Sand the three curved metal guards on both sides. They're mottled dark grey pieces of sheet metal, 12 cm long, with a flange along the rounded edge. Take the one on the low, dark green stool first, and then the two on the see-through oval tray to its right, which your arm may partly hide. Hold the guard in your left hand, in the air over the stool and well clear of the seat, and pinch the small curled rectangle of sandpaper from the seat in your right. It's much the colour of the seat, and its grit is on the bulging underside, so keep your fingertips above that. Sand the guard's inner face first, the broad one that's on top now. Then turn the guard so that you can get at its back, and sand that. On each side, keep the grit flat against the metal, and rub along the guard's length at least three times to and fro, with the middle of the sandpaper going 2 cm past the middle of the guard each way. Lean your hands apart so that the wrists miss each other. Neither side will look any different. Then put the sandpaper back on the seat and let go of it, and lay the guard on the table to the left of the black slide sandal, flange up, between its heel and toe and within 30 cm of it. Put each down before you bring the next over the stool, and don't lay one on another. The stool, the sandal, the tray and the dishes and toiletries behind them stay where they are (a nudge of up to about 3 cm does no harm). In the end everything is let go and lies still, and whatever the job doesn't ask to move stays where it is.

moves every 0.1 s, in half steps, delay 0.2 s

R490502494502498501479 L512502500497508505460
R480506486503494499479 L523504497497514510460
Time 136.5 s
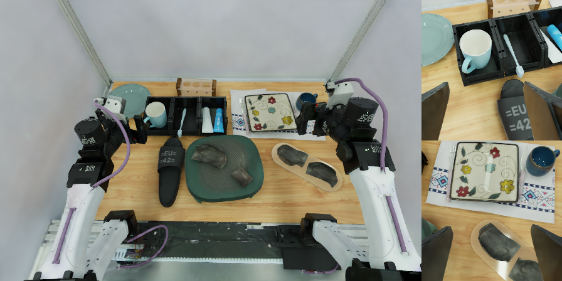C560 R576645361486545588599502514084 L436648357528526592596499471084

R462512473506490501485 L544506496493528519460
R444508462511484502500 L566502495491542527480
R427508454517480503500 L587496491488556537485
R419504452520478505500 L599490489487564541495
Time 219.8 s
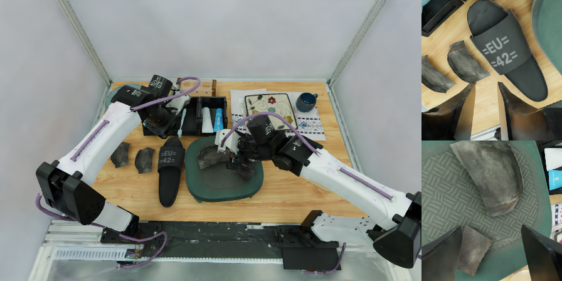C560 R513668331433567530521478595063 L461662353517593532575509434026

R535498493515554576500 L644520485499556497500
R534510494514550571500 L629522490500552496500
R523514500510540557500 L595520496500540496500
R518514506509534547500 L570516500500530496500
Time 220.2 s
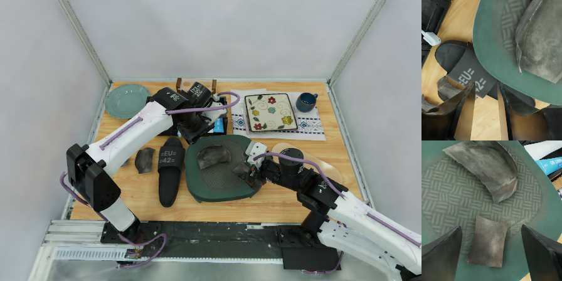C560 R521670326424540552551485585063 L485666350525594523550507414026

R508496514508524533500 L541506501500518496500
R502490515508516521500 L523500500500512496500
R500484516508510514500 L512496500500506496500
R497486512507508511500 L507496500500504496500
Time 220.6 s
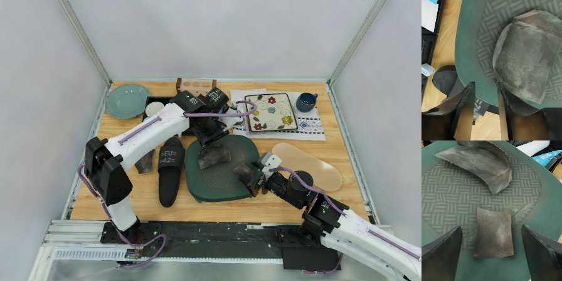C560 R524673325426524563563494577063 L495669350529594519538507408026

R498492508505504508500 L507496500
R499496506503504506500 L505496499
R497500505 L505496499
R498500503 L503496499
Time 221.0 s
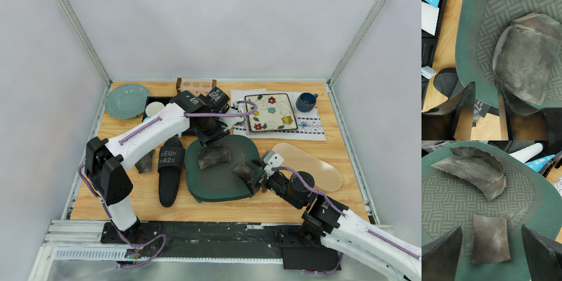C560 R524671327427521565566495575063 L496669350529594519537507407026

hold
hold
hold
hold
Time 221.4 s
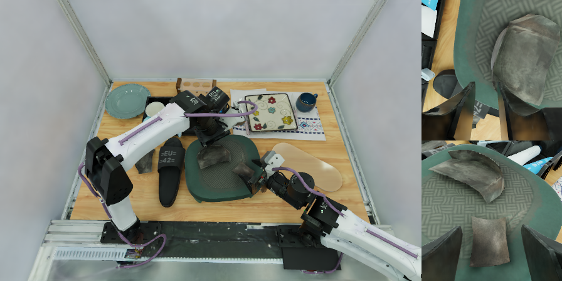C560 R524671327428518567567495574063 L497669350531593518536506407026

R500504500
hold
hold
hold
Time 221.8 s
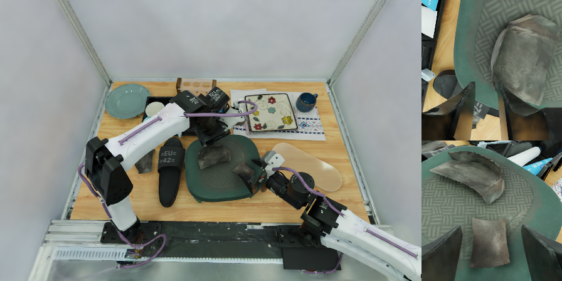C560 R524671327428518567567495574063 L497669350531593518536506407026

hold
R497506501 L503504499500504500500
R492510505500498500500 L505508499500508500500
R488518509500496500500 L510518499500512500500
R483522513 L515530498500514500500
R487518511 L512540495499512502500
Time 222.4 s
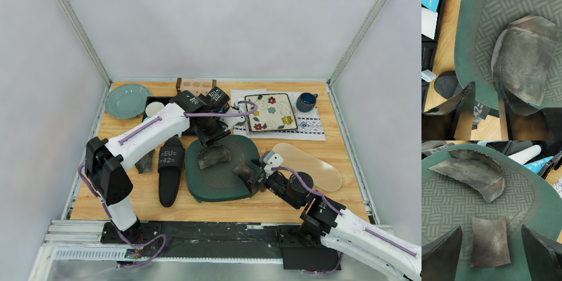C560 R523672328428519566567495574063 L497669350532593518534507406026

R490510508504496505500 L507550492497508505500
R498502503508498507500 L500554488494506506500
R499498502508498507500 L497552489494504506500
R500498500507498504500 L494548490495504504500
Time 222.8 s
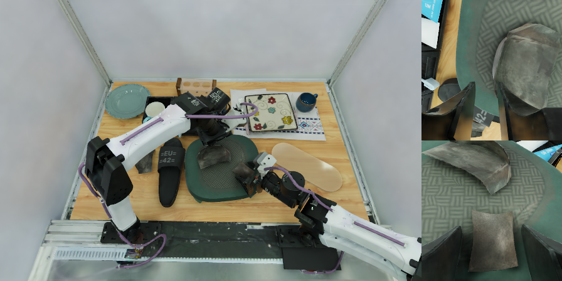C560 R522679328427524565566496575063 L499670351534592519531508405026

R500498500505498503500 L492544490495502504500
R501500498 L493536491495502504500
L493530491
L493524491
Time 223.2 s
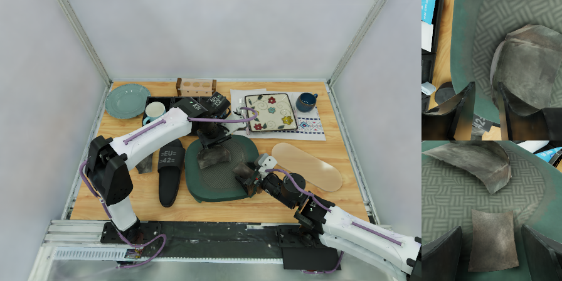C560 R521680328427521565566496575063 L499675351533593518529508405026

L492524490495500504500
L491524488495500504500
L490522489495500504500
L491522488494500506500
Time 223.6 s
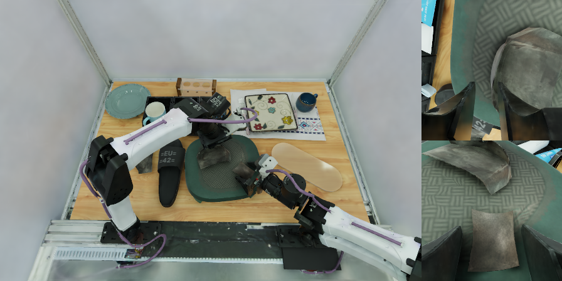C560 R522679328426520565565496575063 L499675351534592518529508405026

L492516490495500504500
L495508492
L497508494
L498504496
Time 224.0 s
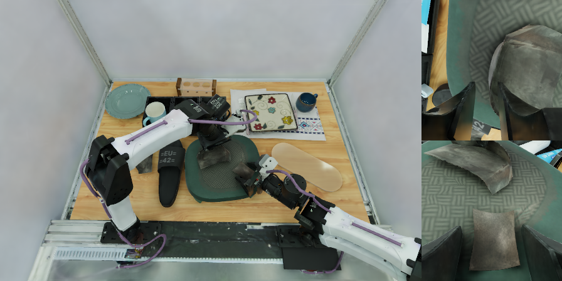C560 R521679328426519564565496576063 L499677350533593517529508405026

hold
hold
hold
R501502503500502500490 L499508497
R502502501500502500490 L499516497
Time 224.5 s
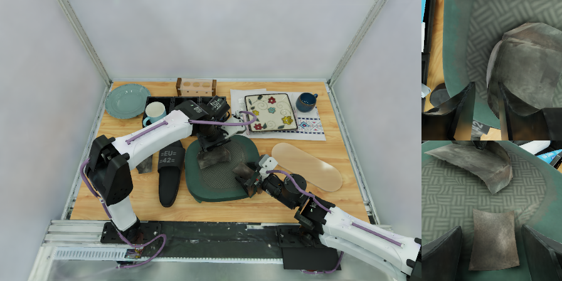C560 R521679328426519564565495576063 L498678350532593516529507405026

R501502503500502500486 L499518497500500500490
R500498500502500501493 L501514498501500498490
R500500500500500500491 L501514498500500500485
R500498500502500501495 L499512497499500502492
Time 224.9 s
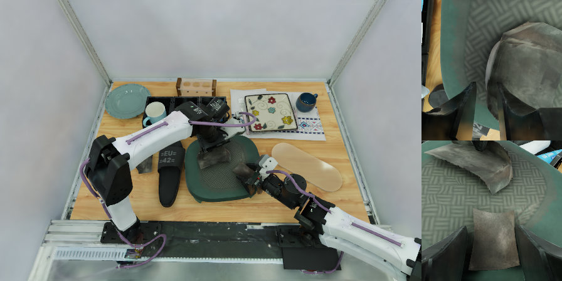C560 R521680328426519564565495576050 L498679350532593516529507405020

R500500500500500500492 L498510496499500502486
R499500502500500500493 L498508496499500502491
R500500500500500500483 L497508498499500502494
R500498500500500500483 L497508498499500502494
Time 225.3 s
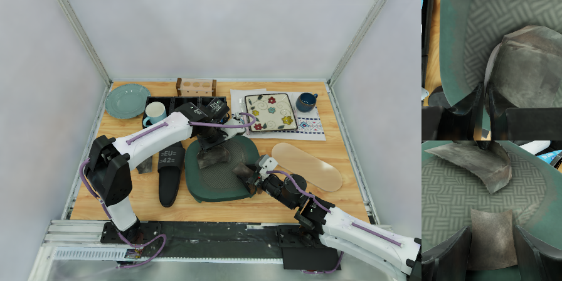C560 R521680328426519564565495576045 L498680350533593517529507404006

R498480503499500502460 L498484496499494502494
R497466505497498501460 L498460496499488502494
R492432509496496500460 L497426494499466502494
R487398513494494499490 L499392495499444502494
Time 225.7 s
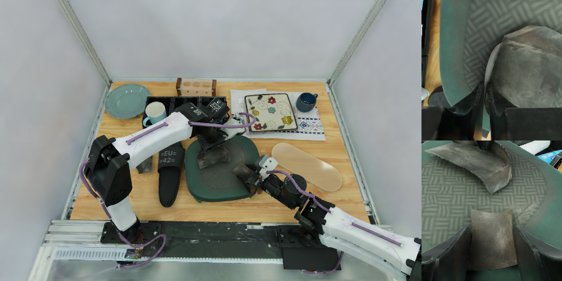C560 R522680328426519564565495576045 L498680349533593517529507405006

R478362513491492499490 L500386500503428499494
R477356512489488496490 L492406498501420503494
R478362510483486493490 L481446493496428507494
R479378508477486488490 L478468494495438509494
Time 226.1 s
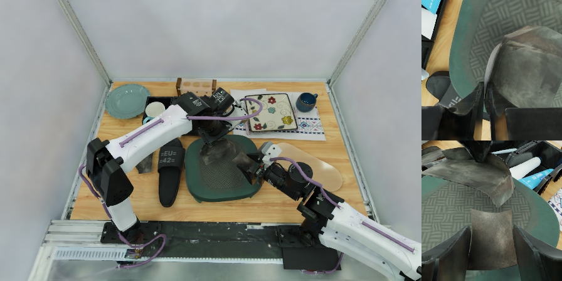C560 R520662332426516565565496576045 L500665349532592524548506412006

R469432514475484487490 L480482498498456508494
R459478518473482486490 L485484502501472505494
R463532515475482487490 L491484507502482504494
R470544508479486492490 L497484510505488503494
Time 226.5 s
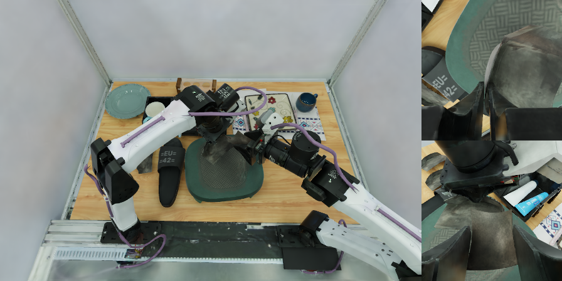C560 R516641337423521561562498579045 L499662347523594527568505427006

R481516496489488498490 L498484511506492501494
R486494492496492502490 L500484512506494501494
R491488492500494504490 L499486509504496500494
R494488494500496504490 L500490507
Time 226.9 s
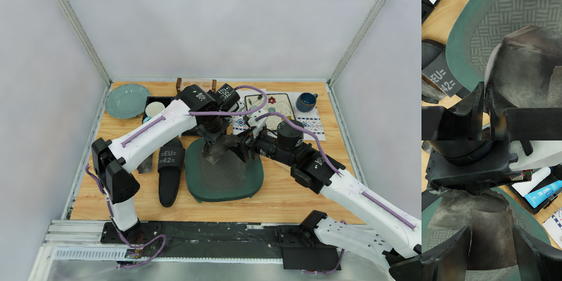C560 R512649339423532554558503581045 L498661347520594528571506430006

R494488494500496504490 L498498503
R493488496500496504490
R493488496
R495488497
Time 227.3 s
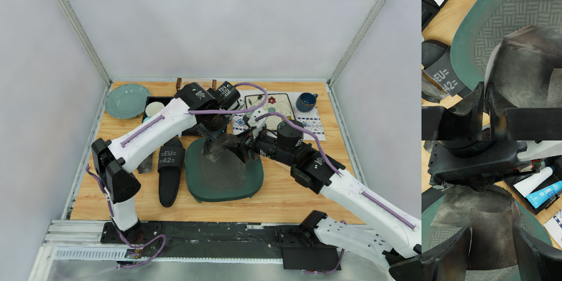C560 R512649339422532554558503582045 L498659347520593530572507431006

R497488498
R497488501
R499488502
R499488502
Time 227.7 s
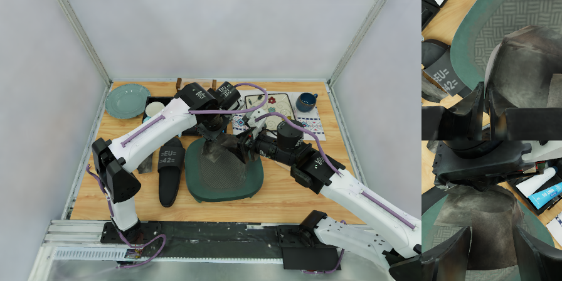C560 R511649338421532552556504583045 L498659348520593530572507431006

R499490502
R499492502
hold
hold
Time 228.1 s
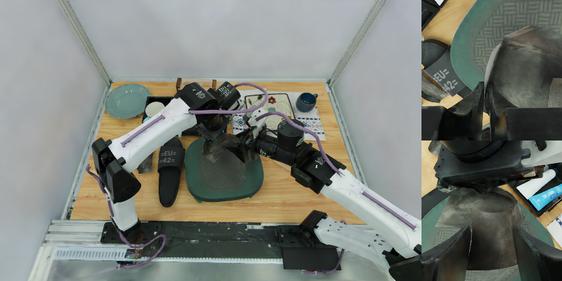C560 R511648338421531552556504583045 L498659348520593530572507431006

hold
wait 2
R495518520
R490534541498502499490
R488548544
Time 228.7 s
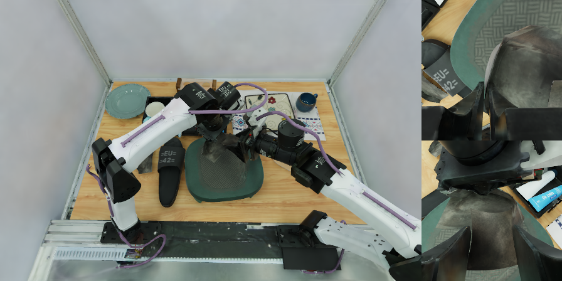C560 R511647338421531553556504583045 L498659348520593530572507431006

R491558534
R472558484496498495490
R452562444493498491490
R437560418493500489490
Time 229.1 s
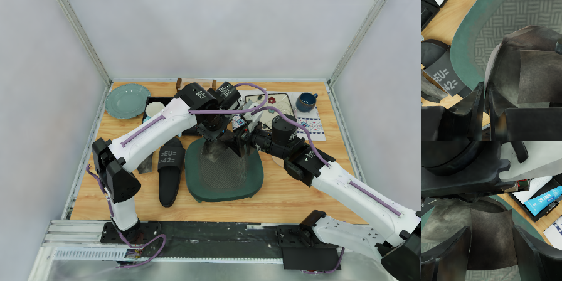C560 R509651345421531554558504582045 L498659348520593530572507431006

R434556412492502486490
R469546454494510490490
R496538491496516491490
R539534537495516492490
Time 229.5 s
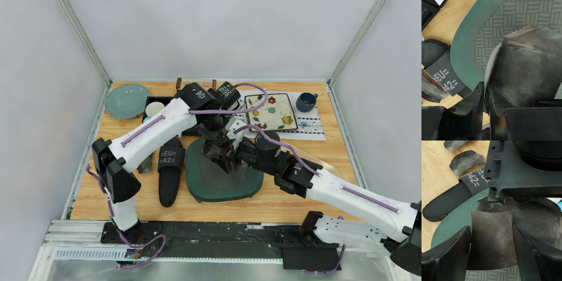C560 R497655331418532547551504586045 L498659347520593530572507431006

R565532564496512495490
R586532586494508494490
R593534583494502494490
R557536536495490492490
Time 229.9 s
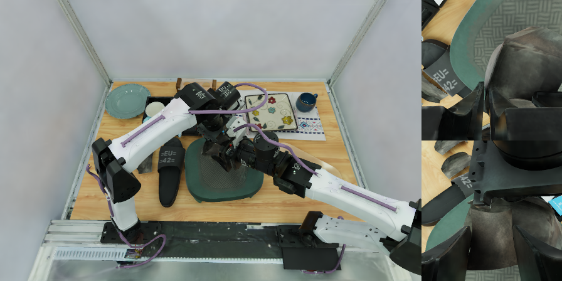C560 R501655337422532554559505581045 L498659347520593530572507431006

R523540500493484491490
R472542449493482489490
R443544420493486489490
R424544401494490487490
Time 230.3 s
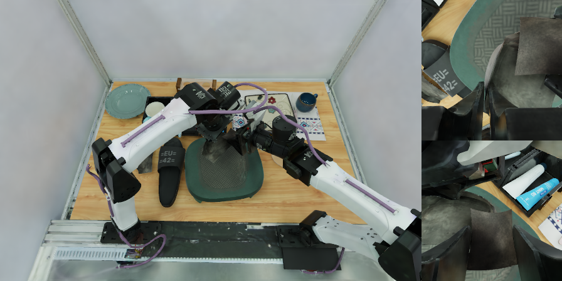C560 R512654348424532557562506579045 L498659347520593530572507431006

R429542404495500488490
R467538446497510489490
R498536485496516491490
R543532542497518494490
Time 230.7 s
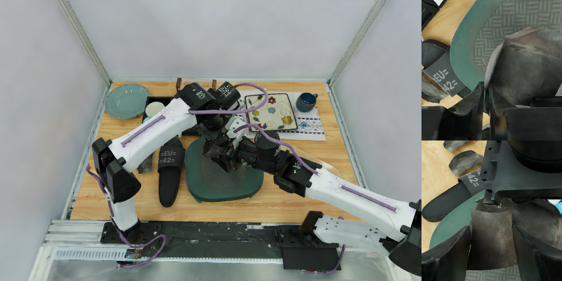C560 R497655331418532546550505586045 L498660347520593530572507431006

R571530572497514494490
R591532589494510494490
R592534580494500494490
R557536536493490491490
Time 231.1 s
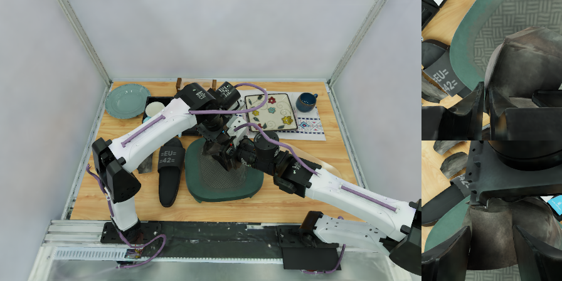C560 R502655338423532554559505581045 L498660347520593530572507431006

R525540501493484491490
R472542449493482489490
R442542417493486489490
R423542399494492487490
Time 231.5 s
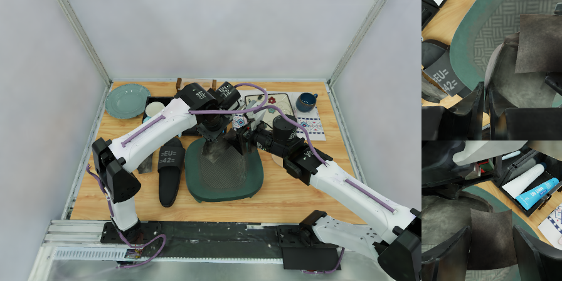C560 R512655349425532558562506578045 L498660347520593530572507431006

R426540401495500488490
R467536446497510489490
R498532485498516492490
R544532540497518494490
